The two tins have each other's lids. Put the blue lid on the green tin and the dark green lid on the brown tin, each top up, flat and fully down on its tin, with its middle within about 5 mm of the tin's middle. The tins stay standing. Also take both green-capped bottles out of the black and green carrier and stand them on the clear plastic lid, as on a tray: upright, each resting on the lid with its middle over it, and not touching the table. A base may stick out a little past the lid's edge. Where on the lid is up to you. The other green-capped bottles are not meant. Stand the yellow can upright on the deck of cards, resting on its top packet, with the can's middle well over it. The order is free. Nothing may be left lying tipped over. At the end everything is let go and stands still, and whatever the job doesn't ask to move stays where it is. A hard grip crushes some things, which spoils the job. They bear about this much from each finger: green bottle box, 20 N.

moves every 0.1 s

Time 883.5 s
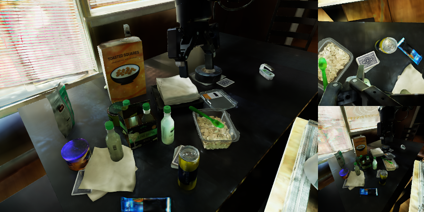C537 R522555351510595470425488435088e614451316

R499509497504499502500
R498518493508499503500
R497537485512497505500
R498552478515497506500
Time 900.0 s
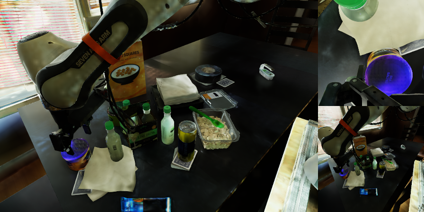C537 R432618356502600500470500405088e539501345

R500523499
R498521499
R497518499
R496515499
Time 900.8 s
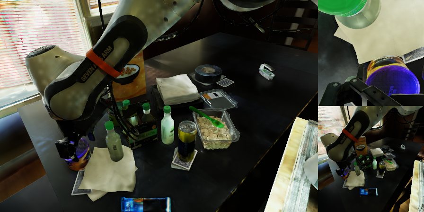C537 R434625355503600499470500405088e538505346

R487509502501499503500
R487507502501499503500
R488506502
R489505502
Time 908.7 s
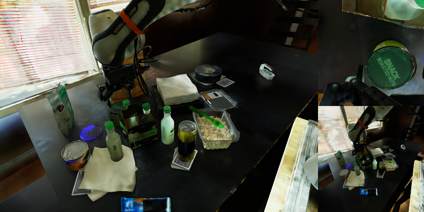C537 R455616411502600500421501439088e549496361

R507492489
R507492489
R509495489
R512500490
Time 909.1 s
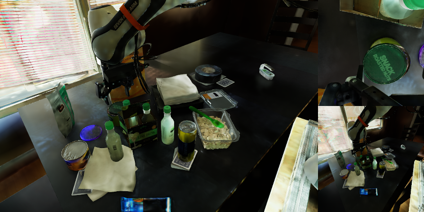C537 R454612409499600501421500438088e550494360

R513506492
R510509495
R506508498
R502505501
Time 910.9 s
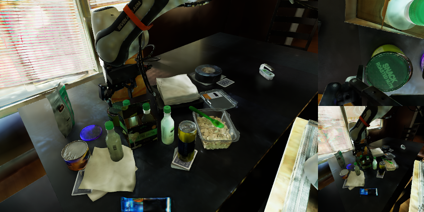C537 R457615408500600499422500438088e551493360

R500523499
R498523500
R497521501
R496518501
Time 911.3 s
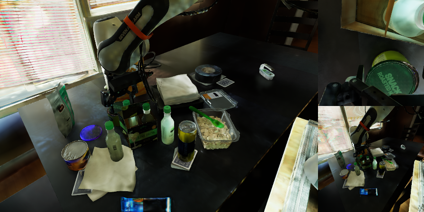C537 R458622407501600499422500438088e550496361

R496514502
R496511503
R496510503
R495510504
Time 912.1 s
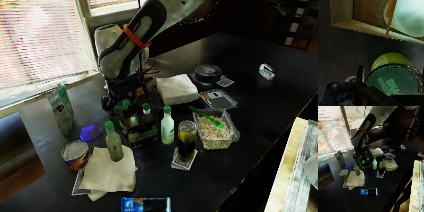C537 R457627408501600498422500438088e548500362

R496502506
R497502505
R498501504
R499501503
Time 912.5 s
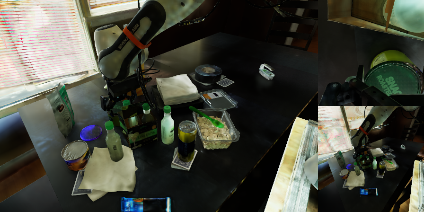C537 R456627408500600499422500438088e548501363

R500501503
R500501503
R500501503
R500501502
hold
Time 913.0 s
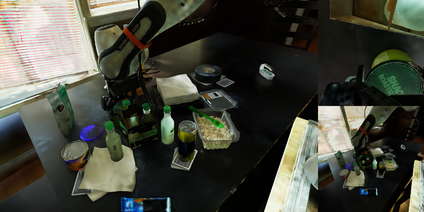C537 R456627409501600499421500438088e548501363

hold
hold
hold
hold
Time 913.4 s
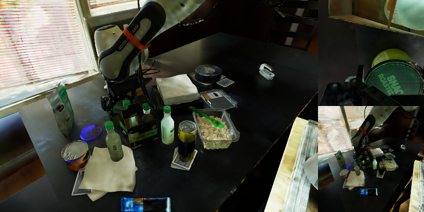C537 R456628409500600500422500438088e548501362

hold
hold
hold
R500500500500501500460
R500500499500501500460
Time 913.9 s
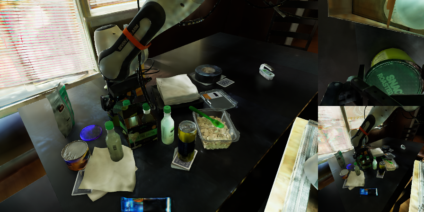C537 R456627409500600500422500438083e547501362

R501500499500501500460
R503502499500501500460
R503498499500501500460
R503495499500501500460
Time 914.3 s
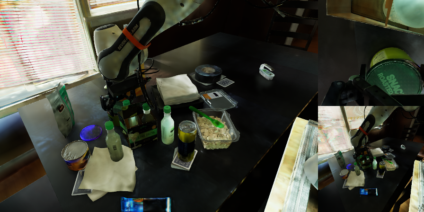C537 R455627409500600500421500438082e547501362

R503489499
R503483499
R503472498
R502461496
R501447489
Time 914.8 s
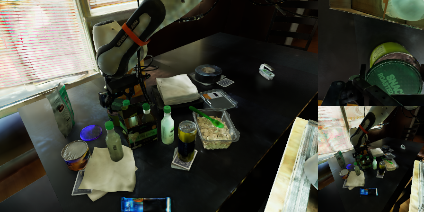C537 R454622410498600501421500438082e548499361

R501437481
R497440465498500498490
R493446451498499498490
R487465435497490498490
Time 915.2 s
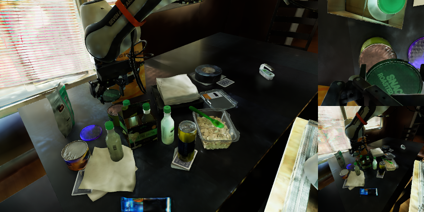C537 R448606401498600502423500437082e549492356

R483482425498482497490
R480500421498475497490
R479512423499471497490
R478522428499469498490
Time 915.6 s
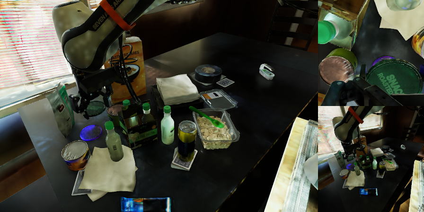C537 R441607380499600501438500422081e546492350

R476529433499469498490
R474531443499472499490
R471530452499475501490
R474524465499480501490
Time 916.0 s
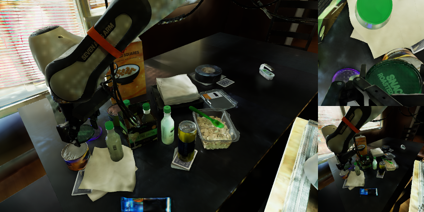C537 R435617360502600501460501408081e541498345

R477518476499484502490
R483508488499490502490
R487501496499494502490
R490496500499496501490
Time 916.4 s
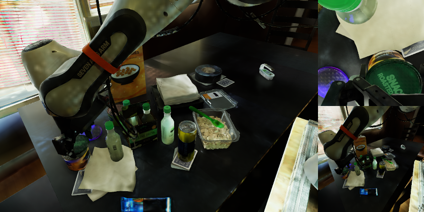C537 R432621356501600501468501405081e538503344

R492494501499496501490
R493495500499497501490
R495496499499497500490
R496497499
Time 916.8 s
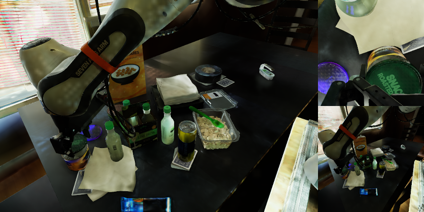C537 R430620356500600501470501405081e538503344

R499498499
hold
hold
hold
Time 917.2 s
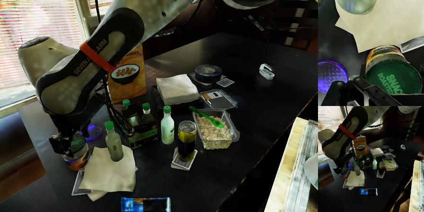C537 R430620356500600500471500404081e538504344

hold
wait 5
R500506500
R500510499
R500513499
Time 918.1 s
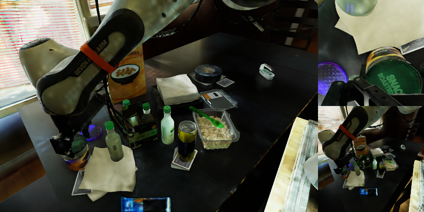C537 R431621356501600500471500404081e538504344

R498511499
R497510500
R495509500
R495508500
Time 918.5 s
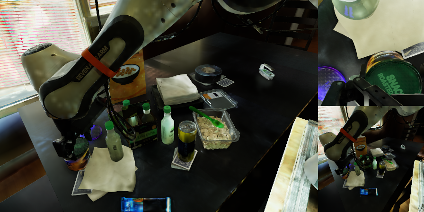C537 R432624356502600499471500404081e537506345

R494508500
R494508500
R494507500
R494506500
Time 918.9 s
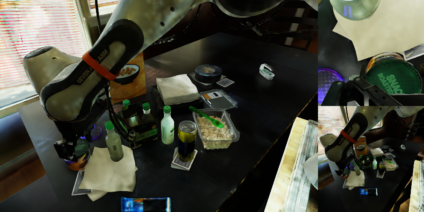C537 R432626356503600499471500404081e537507345

R494505500
R494503500
R494503500
R494503500
R494503500
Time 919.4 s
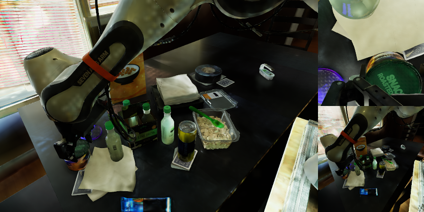C537 R431627356502600499471500404081e537507345

R495502500
R497502500
R498502500
hold
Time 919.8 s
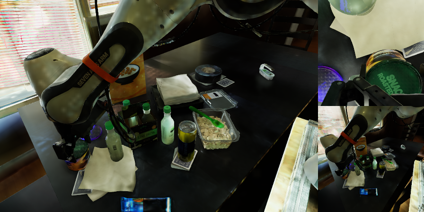C537 R430627356501600500471500404081e537508344

hold
hold
hold
hold
hold
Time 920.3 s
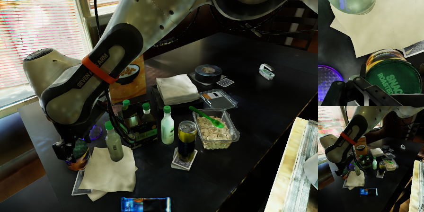C537 R430627356501600500471500404081e536508344

R501501500499501500514
R501501500499500500507
R501501500499500500507
hold
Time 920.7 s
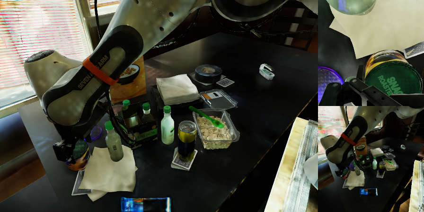C537 R430628356501600500471500404088e536508344

R502491500
R503483499
R505472503
R508462506
